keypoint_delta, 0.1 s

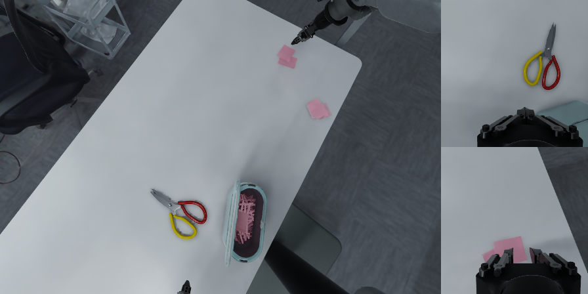R 297 710 561, -29 94 19, 71 8 70, 31. L -66 584 -205, 3 96 27, 34 -27 90, 0. Camera 762, 2 98 21, 100 -2 0

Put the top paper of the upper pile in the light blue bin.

R500501501503500504497499497 L500500500
